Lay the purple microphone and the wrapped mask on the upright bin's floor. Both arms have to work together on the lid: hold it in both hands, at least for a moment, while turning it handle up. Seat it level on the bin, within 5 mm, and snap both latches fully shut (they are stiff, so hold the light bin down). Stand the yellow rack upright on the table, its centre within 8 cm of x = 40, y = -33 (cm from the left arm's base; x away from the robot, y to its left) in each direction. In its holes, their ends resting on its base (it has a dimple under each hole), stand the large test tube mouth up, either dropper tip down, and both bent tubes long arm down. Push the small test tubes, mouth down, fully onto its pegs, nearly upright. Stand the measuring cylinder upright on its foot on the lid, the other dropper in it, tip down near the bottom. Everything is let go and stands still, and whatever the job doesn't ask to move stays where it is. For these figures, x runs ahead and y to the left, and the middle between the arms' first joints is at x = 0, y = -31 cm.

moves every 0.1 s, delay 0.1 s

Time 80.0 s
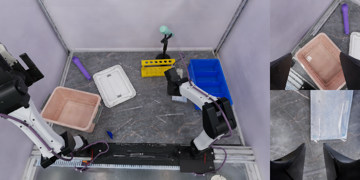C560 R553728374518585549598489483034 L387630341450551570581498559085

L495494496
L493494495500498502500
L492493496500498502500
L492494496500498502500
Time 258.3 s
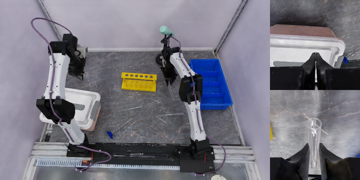C560 R548735394500600496598501517018 L423684375502597523600500490000

R496459496514495498490
R493455501519494497490
R491453509525494498490
R488454514528494498490
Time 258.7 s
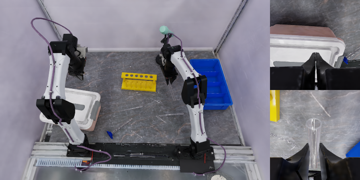C560 R545724390501600504598498521018 L423684375502597523600500490000

R487455516529494498490
R483454520531495498490
R481455522532495499490
R479456523532496500490
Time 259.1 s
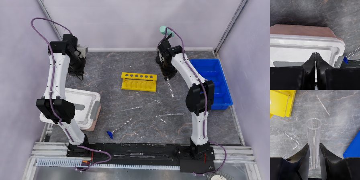C560 R540710390500596527596492526018 L423684375502597523600500490000

R478456525532497501490
R475455527533498502490
R473455528533499502490
R470455528533500504490
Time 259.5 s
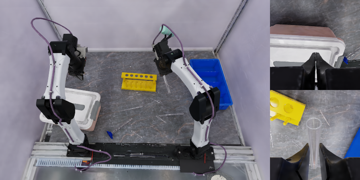C560 R533700392497587550595487529018 L423684375502597523600500490000

R468454528533501505490
R468455529533502507490
R467454529533503508490
R465454529533504510490
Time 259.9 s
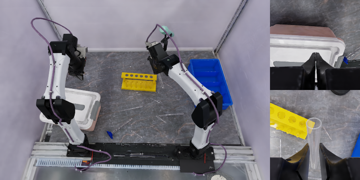C560 R523691395492573568594483529018 L423684375502597523600500490000

R463453529533505512490
R462454527533505513490
R462454526533506515490
R465459524533506516490
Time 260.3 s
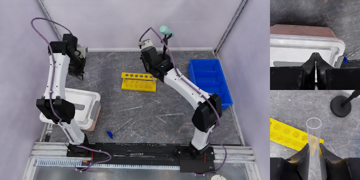C560 R512685399487555583595483527018 L423684375502597523600500490000

R468461522533507518490
R478471518532507519490
R487477514531507520490
R498482510528506519490
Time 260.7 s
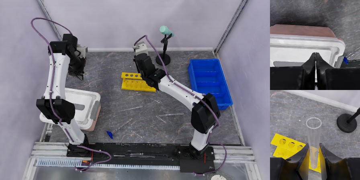C560 R502685402483535592597488522018 L423684375502597523600500490000

R503479509525506517490
R505473508523505516490
R503469508520504514490
R503471507516504511490
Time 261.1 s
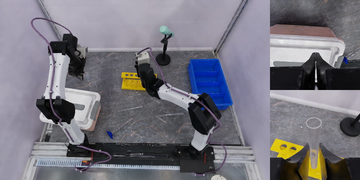C560 R502690402483521596598493519018 L423684375502597523600500490000

R503475506513504509490
R503479506511504507490
R503484505510503506490
R503488504508503505490
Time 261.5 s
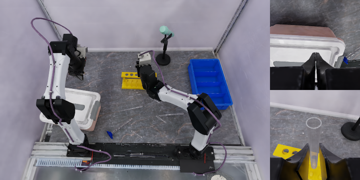C560 R502688403483514597598497518018 L423684375502597523600500490000

R503490504508503504490
R502490504507503503490
R502489504506503503490
R502490505506503503490
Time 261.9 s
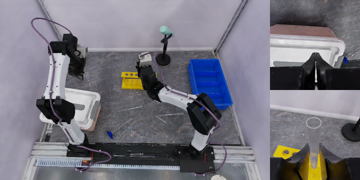C560 R502688402483512598598499517018 L423684375502597523600500490000

R502490504506503502490
R502490504506502502490
R501491504505502502490
R500494503503501502490
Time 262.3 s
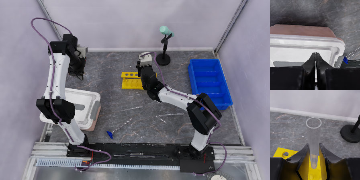C560 R503687403484509598599499516018 L423684375502597523600500490000

R500497503
R499500502
R499502502
R499503501
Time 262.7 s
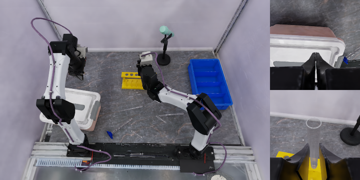C560 R503685403485506599599500515018 L423684375502597523600500490000

R499504501
R499504501
R500503501
hold
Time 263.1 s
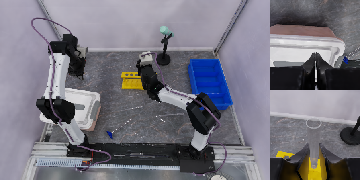C560 R503686404485506599599500515018 L423684375502597523600500490000

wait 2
R500499501
hold
R501498503
R501498505
R501498506
R499498506
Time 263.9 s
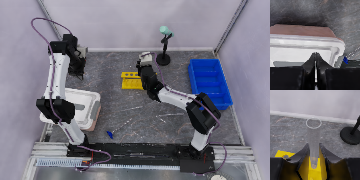C560 R503686404485507599599500515018 L423684375502597523600500490000

R500498506
R500498505
R499497503
R499495503
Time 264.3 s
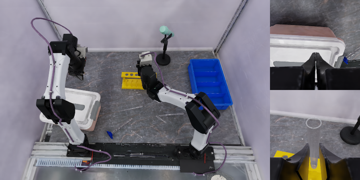C560 R503687404485508599599499515018 L423684375502597523600500490000

R499495503
R499495503
R500496502
R500498502
hold
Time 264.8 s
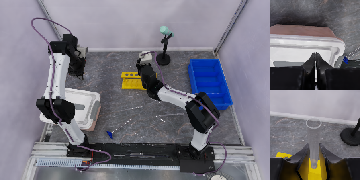C560 R503686405485507599599500515018 L423684375502597523600500490000

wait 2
R500502499
R500504500
R500506500
R500509499
R500509499
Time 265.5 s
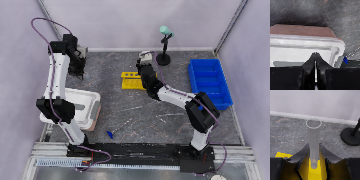C560 R503687405484507599599500516018 L423684375502597523600500490000

R501510499
R501511499
R501511498
R502514498
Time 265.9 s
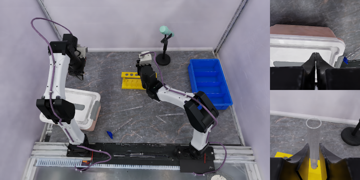C560 R502688406484507599599500516018 L423684375502597523600500490000

R502516497
R502516497
R502516497
R502517497
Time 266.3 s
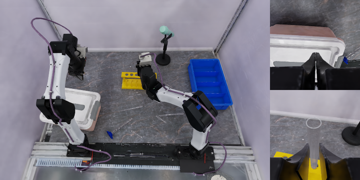C560 R502690406484507599599500516018 L423684375502597523600500490000

R502518497
R502517497
R502517497
R502516497
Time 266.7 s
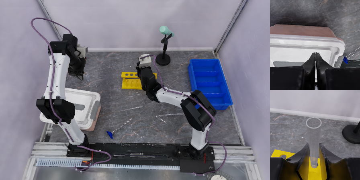C560 R502693406484507599599500516018 L423684375502597523600500490000

R502515497
R502515497
R502514497
R502515497
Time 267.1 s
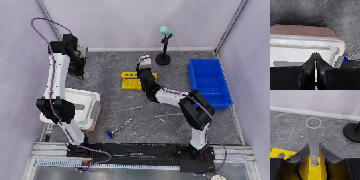C560 R502696406485508599599500516018 L423684375502597523600500490000

R502515497
R502515497
R503515497
R503515497
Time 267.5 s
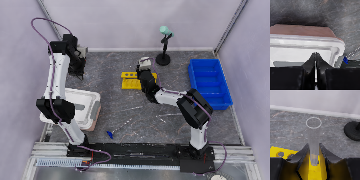C560 R502699406485508599599500516018 L423684375502597523600500490000

R503515496
R503515497
R503515497
R503514497
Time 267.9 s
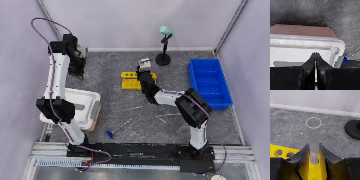C560 R502702406484508598599500516018 L423684375502597523600500490000

R503514496
R503514496
R503514496
R503514496
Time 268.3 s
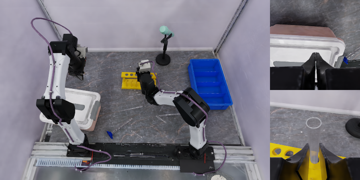C560 R502705406484508598599500516018 L423684375502597523600500490000

R503513496
R503510496
R503508496
R503506496
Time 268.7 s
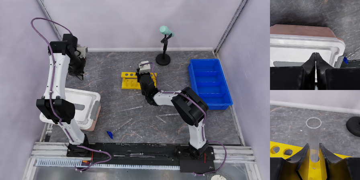C560 R502707406484508598599500516018 L423684375502597523600500490000

R503506496
R503506496
R503506496
R503506496
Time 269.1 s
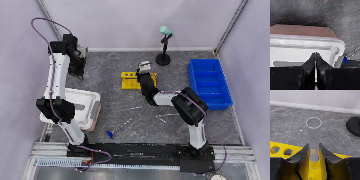C560 R502707406484507599599500516018 L423684375502597523600500490000

R502503497
R501502498
R500502499
R500502499
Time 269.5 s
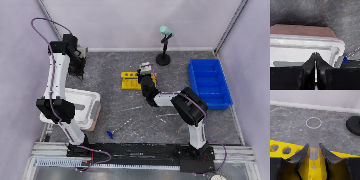C560 R503708406484506599599501516018 L423684375502597523600500490000

R500502499
R500502500
R501502500
R501502500
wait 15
R500501500500500499509
hold
hold
hold
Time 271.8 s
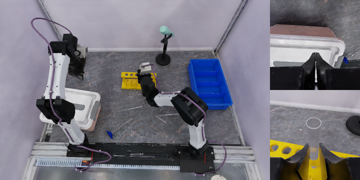C560 R503708406484506599599500516018 L423684375502597523600500490000

hold
R500501500500500500514
R500501500500500500509
R500499500500500500507
R499495501
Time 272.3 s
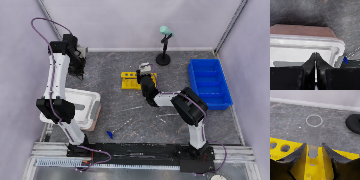C560 R503710405485509598599499516029 L423684375502597523600500490000

R499494501502500502500
R499494501503500503500
R499494501503500503500
R499494501503500503500
R499495501
